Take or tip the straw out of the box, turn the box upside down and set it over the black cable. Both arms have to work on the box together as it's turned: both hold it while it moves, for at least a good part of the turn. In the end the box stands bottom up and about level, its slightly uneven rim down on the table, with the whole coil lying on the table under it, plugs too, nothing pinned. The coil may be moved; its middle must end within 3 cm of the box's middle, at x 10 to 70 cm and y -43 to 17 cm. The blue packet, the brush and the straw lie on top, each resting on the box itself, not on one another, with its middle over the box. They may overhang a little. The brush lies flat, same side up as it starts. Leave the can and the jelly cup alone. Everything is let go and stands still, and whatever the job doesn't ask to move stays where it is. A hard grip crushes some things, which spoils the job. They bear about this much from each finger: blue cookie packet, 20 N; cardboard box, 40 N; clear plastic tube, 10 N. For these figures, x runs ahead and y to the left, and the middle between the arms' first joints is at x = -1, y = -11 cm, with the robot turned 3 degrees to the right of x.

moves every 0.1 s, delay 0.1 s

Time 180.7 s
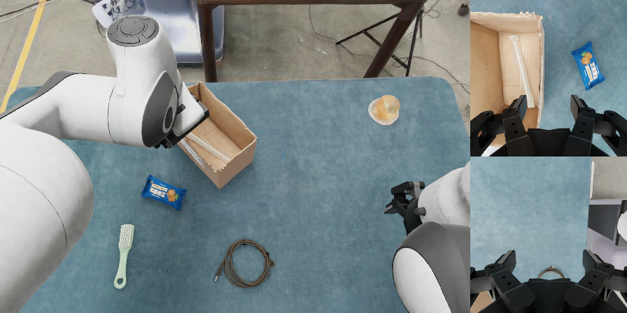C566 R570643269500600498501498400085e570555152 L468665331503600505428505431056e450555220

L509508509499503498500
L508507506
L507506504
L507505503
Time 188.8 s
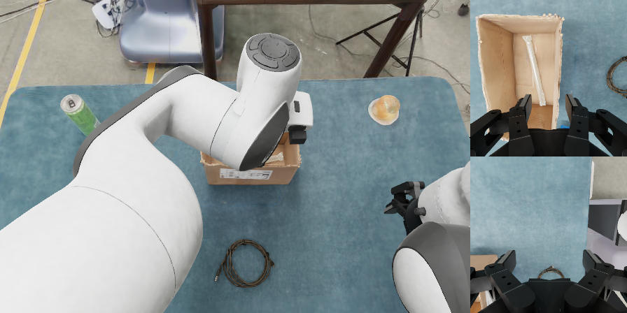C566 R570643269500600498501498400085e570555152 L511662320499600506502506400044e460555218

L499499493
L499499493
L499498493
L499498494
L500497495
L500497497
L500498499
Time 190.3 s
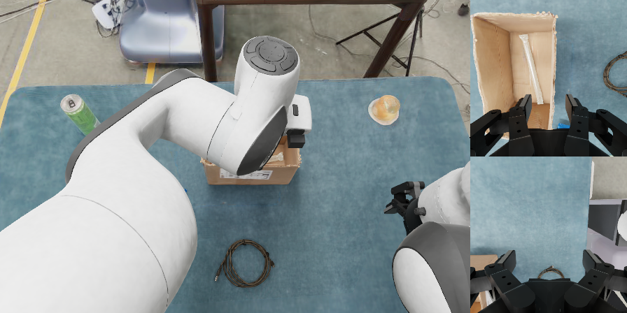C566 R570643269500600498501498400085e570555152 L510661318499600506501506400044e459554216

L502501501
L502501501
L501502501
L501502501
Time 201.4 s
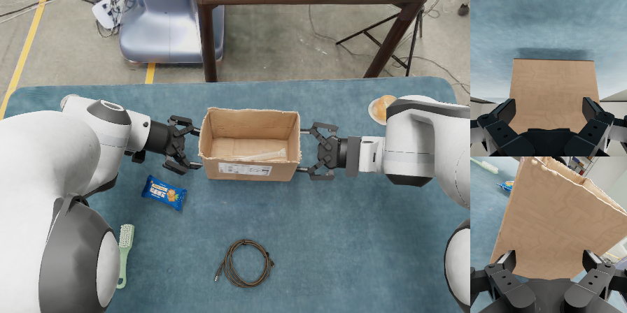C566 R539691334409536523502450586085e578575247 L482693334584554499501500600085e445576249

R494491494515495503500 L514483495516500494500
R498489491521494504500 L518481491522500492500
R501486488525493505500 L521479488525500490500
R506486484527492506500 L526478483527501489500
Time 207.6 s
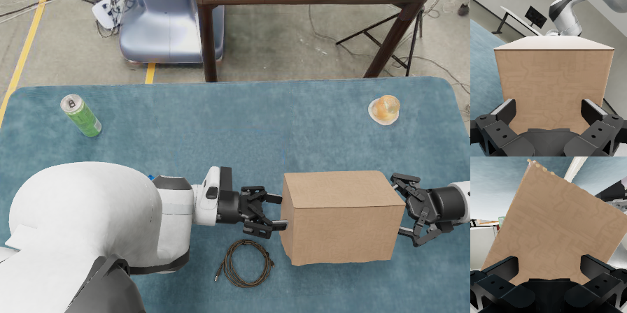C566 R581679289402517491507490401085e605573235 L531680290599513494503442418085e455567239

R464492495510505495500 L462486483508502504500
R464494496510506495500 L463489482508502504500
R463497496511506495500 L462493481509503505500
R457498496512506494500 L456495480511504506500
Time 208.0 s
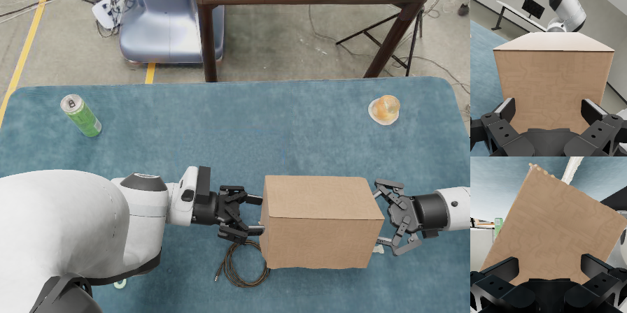C566 R569678285403525493507500400085e596564229 L518678287598520492502451413085e451562233

R465498499510505496500 L464494483508502504500
R463498498510505495500 L463495483509502504500
R462499499511506495500 L461497481509502505500
R458501498512506494500 L457499479510503506500
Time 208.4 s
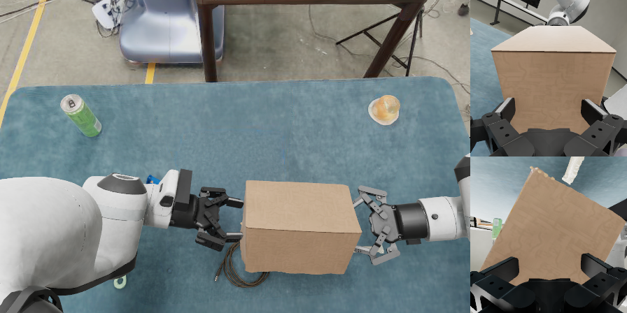C566 R558679281405530497506509401085e590559224 L506679284596527490502460409085e448559229

R466500500510505495500 L466497482508502504500
R465500500510505495500 L466497481508501504500
R464500501511506495500 L464499481509501504500
R459502500512506495500 L459502479510502506500
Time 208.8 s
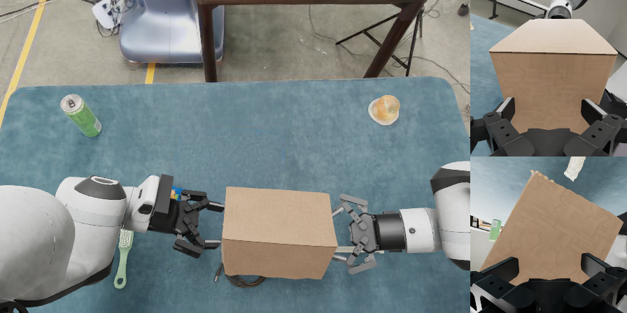C566 R547681277407536502505519402085e584555219 L495681281593535489501469405085e445557225

R467500501510506496500 L468500481508501504500
R469500502506505498500 L470499481504500501500
R471499504504504500500 L472500482
R479504507503504501500 L480505483
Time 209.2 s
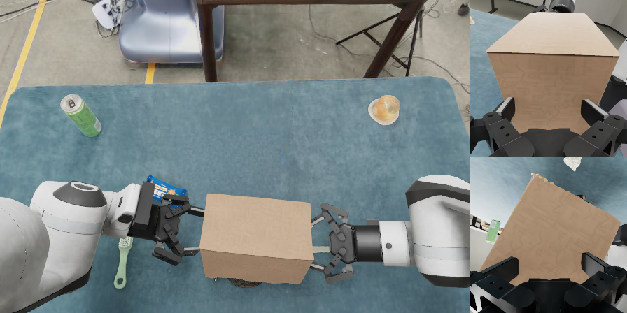C566 R536684273408540507504526403085e578553215 L484683278590541490500476403085e442556223

R487509509503504501500 L489509484500498497500
R495513510502504501500 L497513484499498497500
R498516512502504502500 L501517484499499497500
R498517513502504503500 L502520485499499497500
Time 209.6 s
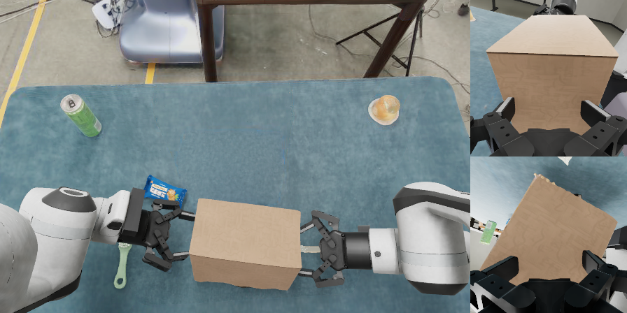C566 R533686270409541507505527404085e577553215 L479685276590542490500477403085e441556223

R498518513501504504500 L503520485499498497500
R498514511501504504500 L504515484499498497500
R499510509502505504500 L505510482500497496500
R500507508502505503500 L506505481500497496500
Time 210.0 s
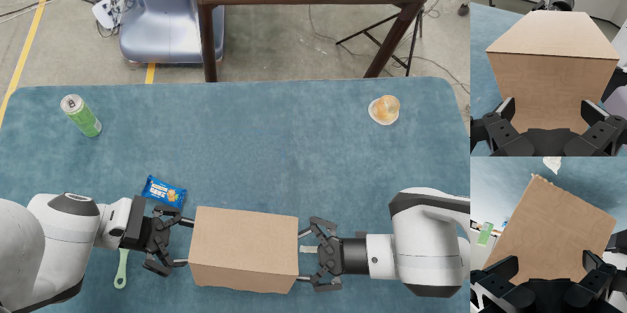C566 R532690268409541506506527404085e578554218 L479690273590543489499478403085e441557226

R501505505502505503500 L506502479500496496500
R501504504503505503500 L506502480501496496500
R501504504505505503500 L506501480503496497500
R501504506507505503500 L506501482505496497500
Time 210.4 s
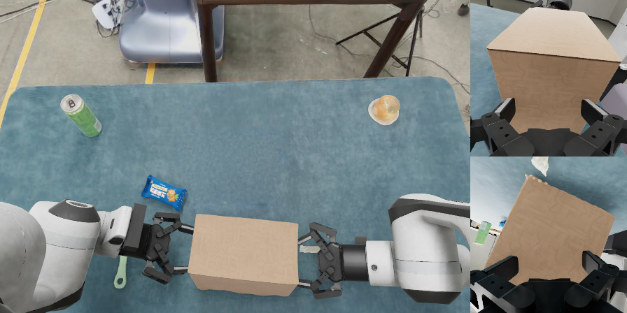C566 R532692264409541507506529405085e579554219 L479692269590543489497479402085e441558226

R501504507509505503500 L506500483507495497500
R501504508510505503500 L507499484508495497500
R502505509510505504500 L507499484509495497500
R501505510510505504500 L506500484509496498500
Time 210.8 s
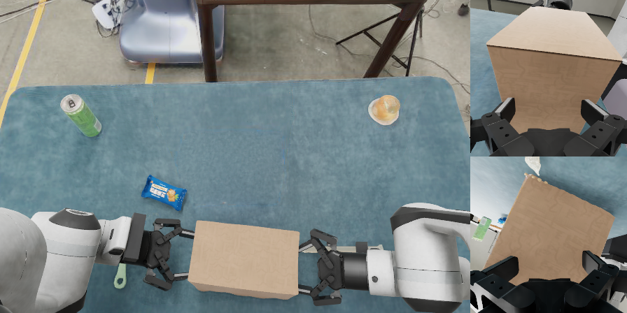C566 R532693261409540510506537407085e579554219 L479693267590542492497486401085e440557226

R501506510510505504500 L505501483509496499500
R501505511508505504500 L504501485507496499500
R501505513507505505500 L504500486506496499500
R501504515504506505500 L505498488503496498500
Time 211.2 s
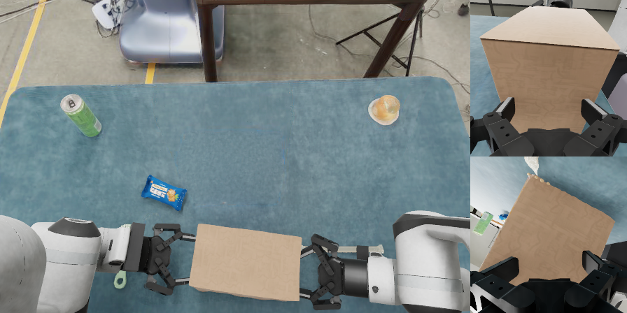C566 R532694259409539513506544411085e580555219 L479694265590543495497494400085e440557225

R501503516503506505500 L505498489502496499500
R506503516502505504500 L500498490501496499500
R510502517502505504500 L496498490501496499500
R515502516502505504500 L491497491500496499500
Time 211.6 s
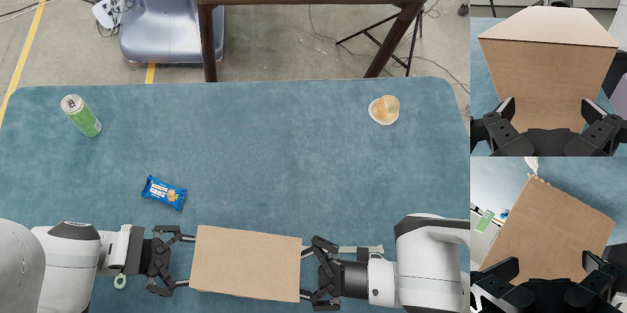C566 R532694259408538514506546411085e580555220 L479695264590543497498496400085e440557225

R518501516501505504500 L488496494500497499500
R519501515501504504500 L486495496501497499500
R518500515501503504500 L485494496
R515501515501503504500 L488494495
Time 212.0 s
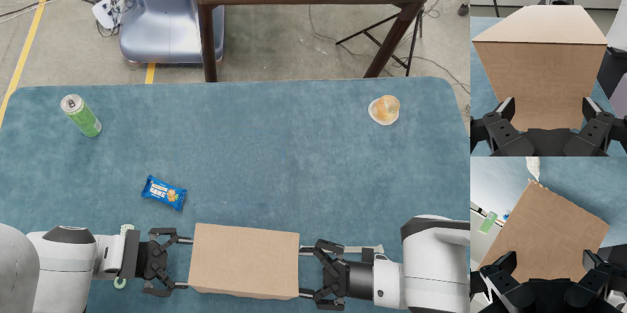C566 R535694259409538516504546412085e581555220 L477695264590543499500497400085e439557224

R515500516501503504500 L488493495
R516499517501503504500 L487492495
R518498517501503503500 L485491495
R518498518501503503500 L486491496
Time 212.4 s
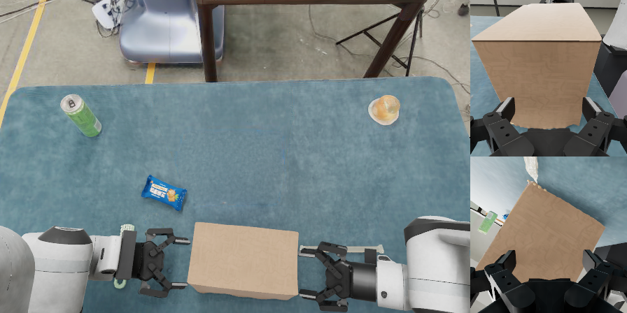C566 R537694259408537515504547412085e582555219 L476695263590543499500497400085e439556224

R516498518501503503500 L489490496
R513498518501504504500 L492491496
R512498518501504504500 L494491496
R511499517501503504500 L495491496
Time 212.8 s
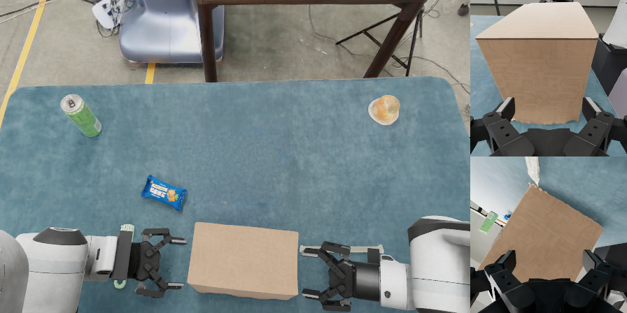C566 R538694259408537515504547412085e583555219 L474695263590544499501497400085e438556223

R511499517501503503500 L495491496
R510501515500503503500 L495492496
R507502510 L497494497
R503503505 L499496498
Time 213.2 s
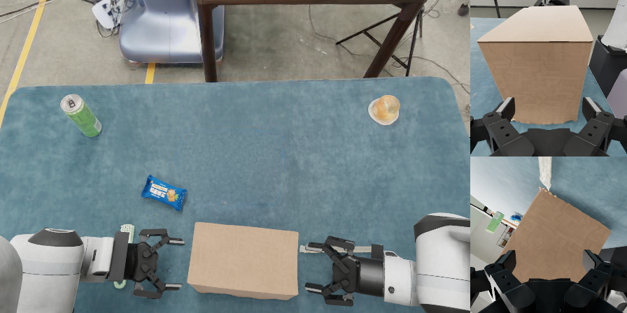C566 R540693262408535518501548412085e584556220 L473693263591542500501498400085e437556222

R500502501 L500498499
R498501499 L501500500
R498499499
R499498499
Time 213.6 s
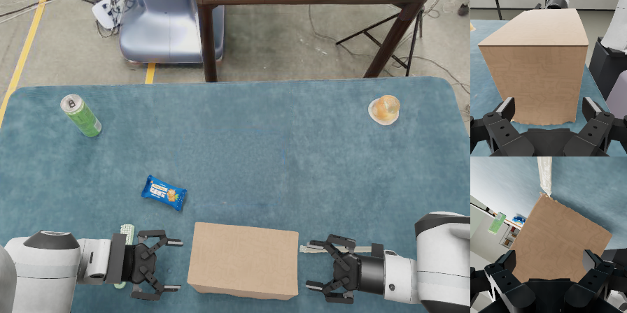C566 R541694263408534519499547412085e586557223 L472692262591542500501498400085e437555221

R499497500
R499497500
R499497500
R499497500
R499497500
R499497500
R500498500499500497460 L499502501497499502467
R502498500498500496460 L497502502495499504467
R505500501496500492460 L492503505491496508468
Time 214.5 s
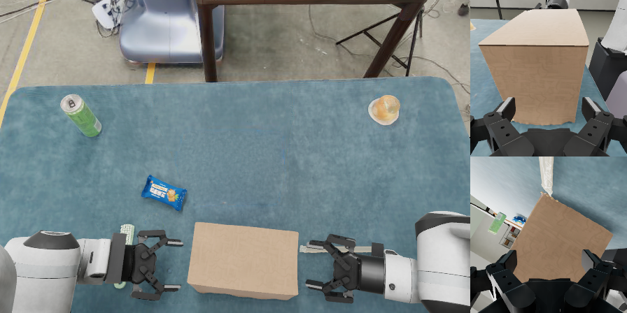C566 R541694264408534519500547412075e585557222 L472692262591542500502496400077e437555221

R509502501494501488467 L487503508488494512483
R512503500493502484483 L483502511486492516500
R513502500493502483493 L482500513485491518500
R514501499493502482500 L482498513486489518500
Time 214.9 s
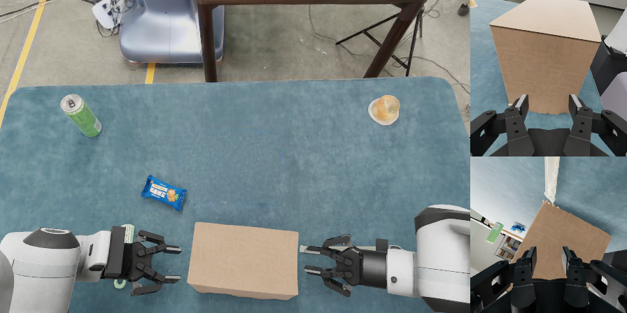C566 R544694266412544517503542409034e581554217 L468694263586551499509482402052e438554218

R514501498492502482500 L482498512486488518500
R515502498492503482500 L482499509486487518500
R515503498492503482500 L483500507486486518500
R515504498493503482500 L483501505487486518500
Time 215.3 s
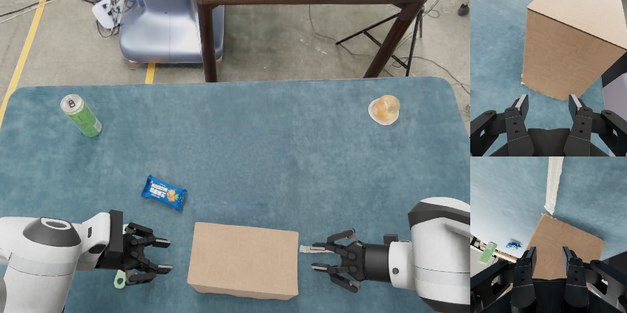C566 R548694268421560515508534406034e576551209 L462694268576564499525469408052e439551212

R515504498493504483500 L484501504487485518500
R515504498493504483500 L484501504488485518500
R515505498493504483500 L485501505489484518500
R515505498493504482500 L485501505490484518500
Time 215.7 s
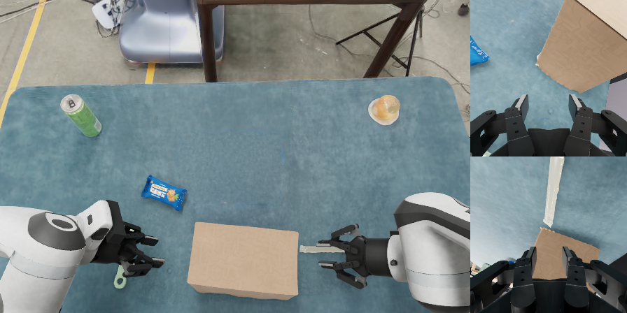C566 R552694269431572513510527404034e572549203 L457695270566575499542462418052e440550207

R515505498493504482500 L485501505490483518500
R515504498493504483500 L484501505491483517500
R515504498493504483500 L484500505491482517500
R516504498494505483500 L484501505492482517500
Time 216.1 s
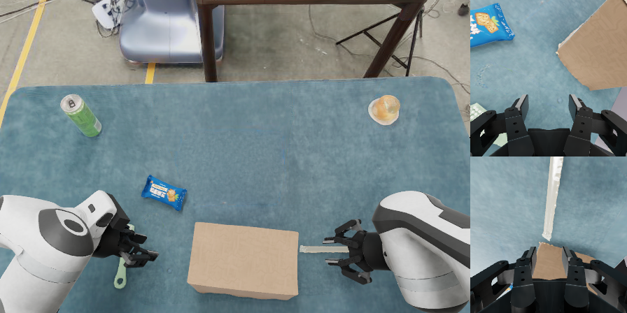C566 R557694271448585510510518402034e568548198 L450695272551586499564462434052e441549204

R516505498494505483500 L484501505493482517500
R516505498494505483500 L485501506495481517500
R516505498494504483500 L485501505495481517500
R516505498495505483500 L484500505496480517500
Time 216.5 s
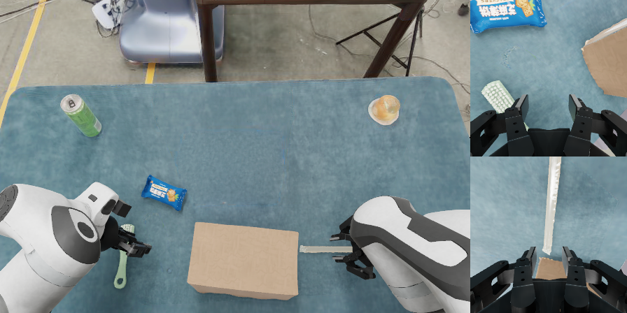C566 R561695272464593507508510401034e566548196 L444696275535594498581469451052e442549202

R516505499495505483500 L483500505497480517500
R517505498496505484500 L483500505498480516500
R517505498496505486500 L484500503499482514500
R515505497497504489500 L486500502500486511500
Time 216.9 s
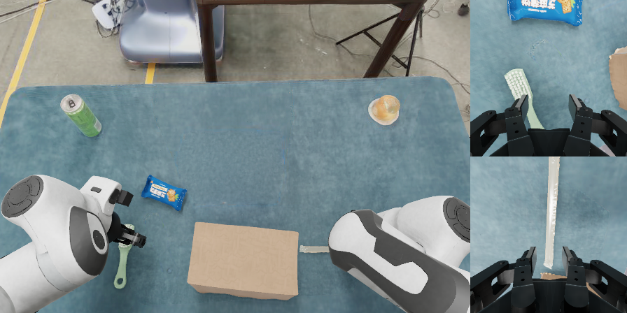C566 R564695274479598504505505400034e565548196 L440696278520598498593480468052e442549202

R514505496498503490500 L488501501500488509500
R512505496498503491500 L489501500500489508500
R511505497498503491500 L490501501501489508500
R510505497498502493500 L492502501501491507500
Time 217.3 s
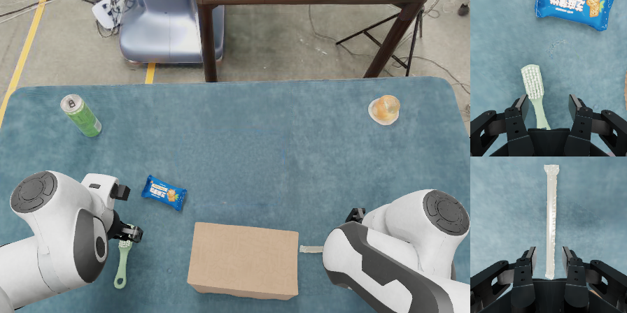C566 R568695274492600502502502400034e564548196 L436696279509600499598491484052e443549202

R509504497498502494500 L493502501501492507500
R509504498499502494500 L494503500501493506500
R507504498499501496500 L496503500501495504500
R505504499 L498503499501497502500
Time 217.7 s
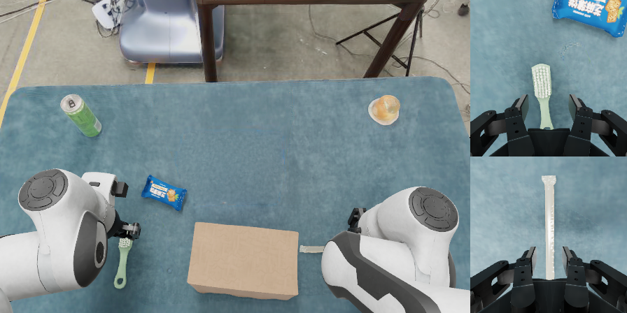C566 R570695274499600500500500400034e563548197 L433695280502600499600498492052e443549202

R503503499 L499503499
R503503499 L500503499
R502503499 L500503499
R502503499 L500503499
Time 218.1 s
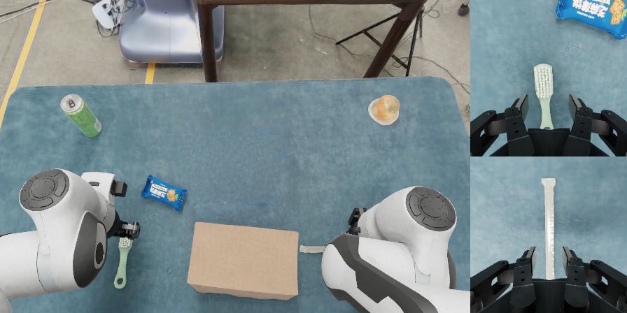C566 R570695274500600500500500400034e563548197 L433695280501600499600499494052e443549202

R502503499 L500503498
R501503499 L500503498
R500503499 L500502499
R499503499
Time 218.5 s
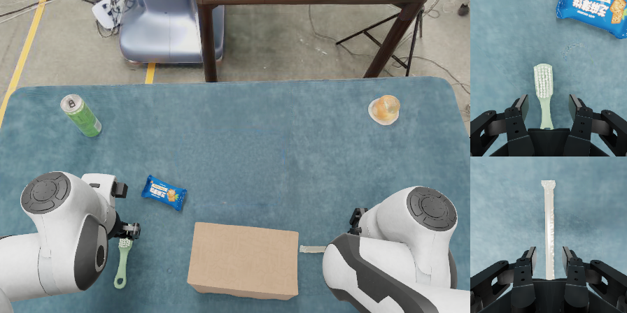C566 R571696274500600500500500400034e563548197 L433696279500600500600500494052e443549202

R499503499
R499503499
R499503499
R499502500
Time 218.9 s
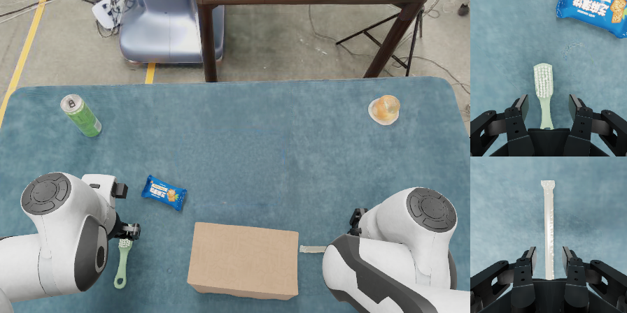C566 R571696274500600500500500400034e563548197 L433696279500600500600500494052e443549202

R499502500
hold
hold
hold
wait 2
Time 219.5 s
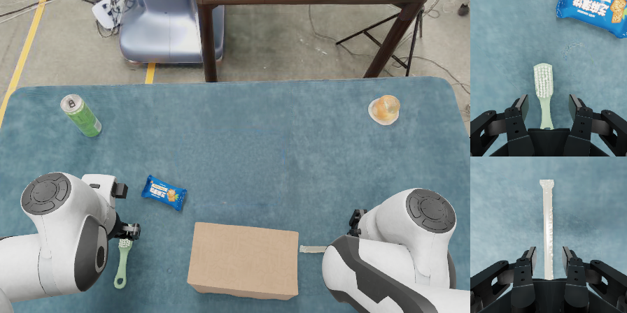C566 R571696274500600500500500400034e563548197 L433696279500600500600500494052e443549202

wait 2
L499505501
L498509502500498500500
L495517503500497500500
L493523504499496500500
R500509501 L493524503499496500500
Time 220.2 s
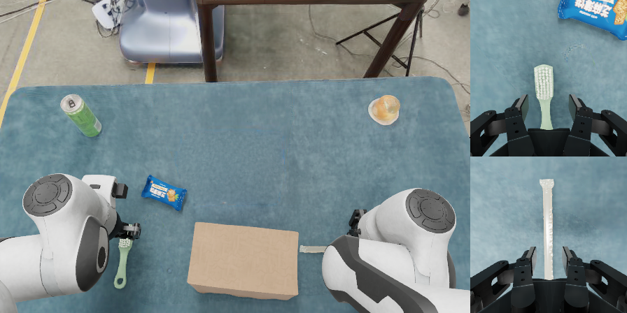C566 R571696274500600500500500400034e564548198 L433698280500600501600500496052e442549204

R501519501 L494522504499497500500
R501528500 L495520504
R500532498 L496518505
R498531497499502502500 L496516504
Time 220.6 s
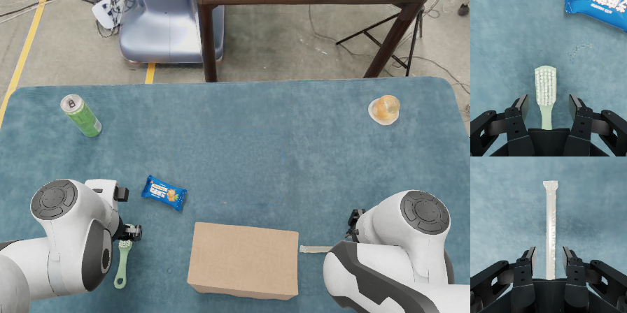C566 R571700274502600501502501400034e566549202 L432704279500600500600500498052e441551212

R498526498499502502500 L496513504
R499520500 L497511504
R500515501 L497509504
R501512502 L497509504
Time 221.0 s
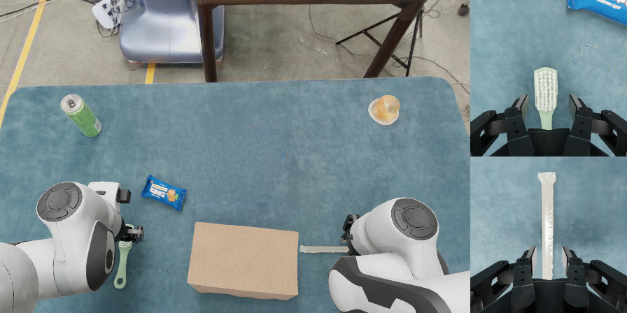C566 R571707273501600500501500400034e573551211 L432708279500600500600500498052e441553216

R501511502 L497509504
R499510501 L497510504
R498510501 L497511503
R498507501 L497508503
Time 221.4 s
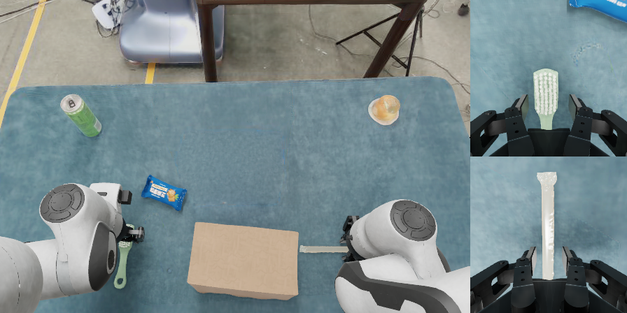C566 R572711273500600500501500400034e577553216 L432710280500600500600500498052e440554219

R498504502 L497506503
R499502502 L497503504
L497501504
L497500504
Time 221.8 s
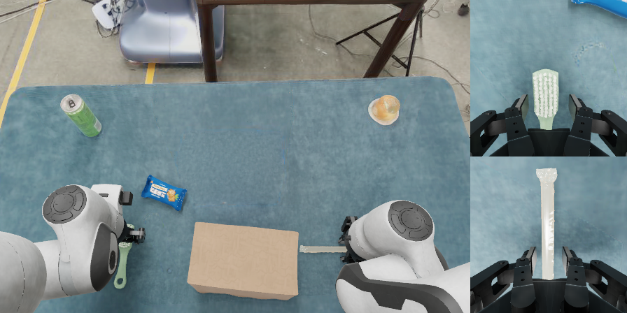C566 R571712274500600500501500400034e578554218 L432712279500600500600500498052e440555220

L497501504
L497501503
L497501502
L497501500
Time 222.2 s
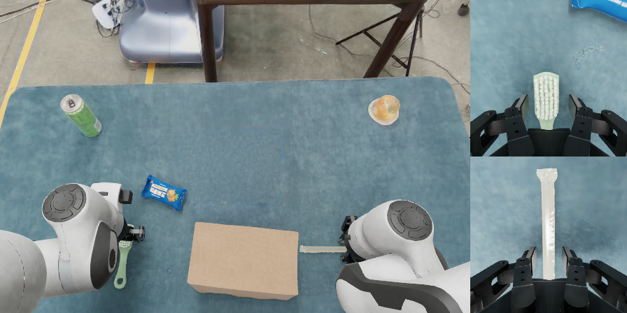C566 R571712274500600500500500400034e578554218 L432712280500600500600500498052e440555221

L498501499
hold
hold
hold
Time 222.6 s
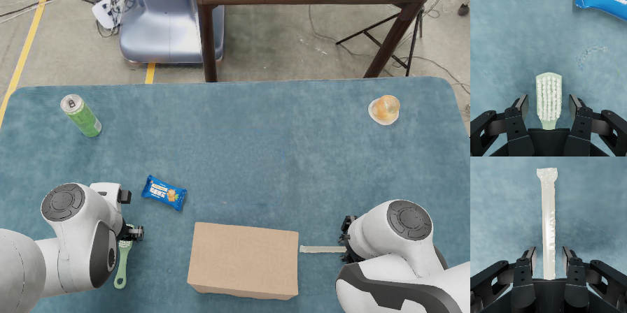C566 R571712274500600500500500400034e578554218 L431712280500600500600500499052e440555221

hold
R500500500500500500478 L501499500500500500470
R500500500500500500478 L501499500500500500470
R500500500500500500480 L501499500500501500471
L501499500500501500486
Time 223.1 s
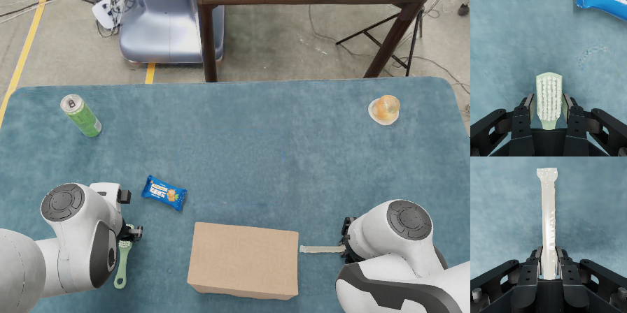C566 R571712274500600500500500400016e578554218 L431712280500600500600500499036e440555221

L501499500500501500492
L501499500500501500492
L501499500500501500492
hold
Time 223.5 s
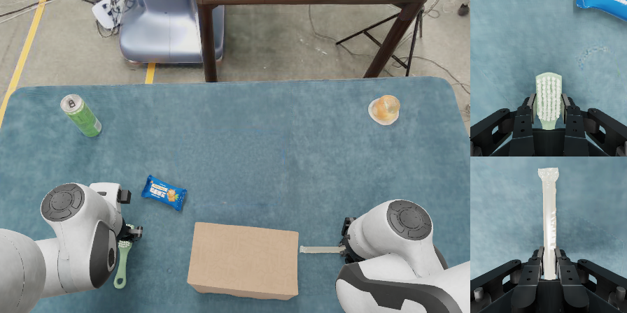C566 R571712274500600500500500400012e578554218 L431712280500600500600500499030e440555221

hold
hold
hold
R500495500 L500494500
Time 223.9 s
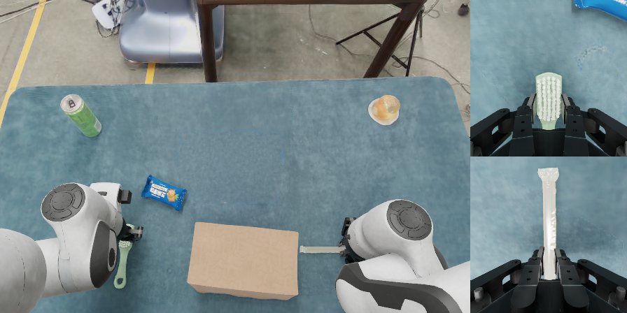C566 R571712274500600500500500400012e578554218 L431712281500600500600500499030e440555221

R500491500 L500488500
R501479500 L503475498500501500490
R503468499500499500500 L506461495500503500490
R510452497499496498500 L517446488500509500490
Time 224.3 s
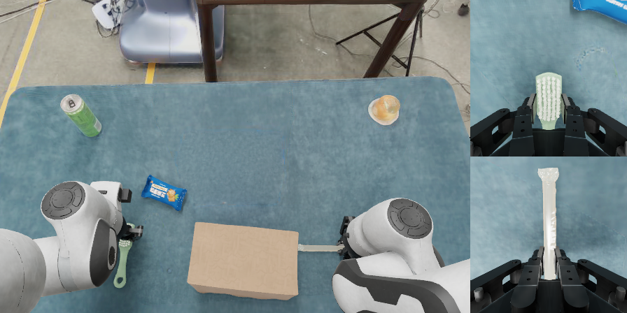C566 R569711275498600500499500400012e576553216 L431711281500600499600500498030e440554219

R517440495499494497500 L526436481500515500490
R523430493499491496500 L537431471500521500490
R525424493500490496500 L544431463501524500490
R523423492500489497500 L547432459501526500490
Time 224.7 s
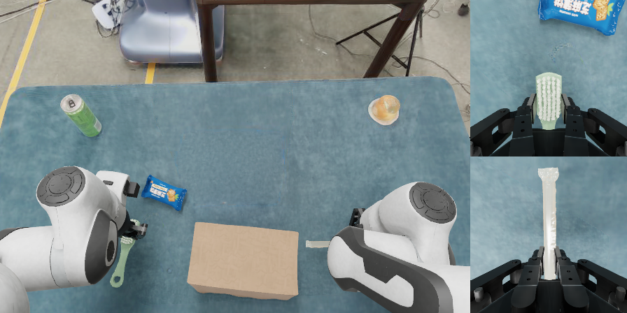C566 R573698276498600497504497400012e567549202 L439695280501600497598498482030e443549202

R520424492500489498500 L547434457501527500490
R517428492500489500500 L546438458502527500490
R514432492500489501500 L545441461502527501490
R509448493500491502500 L543456467502524501490
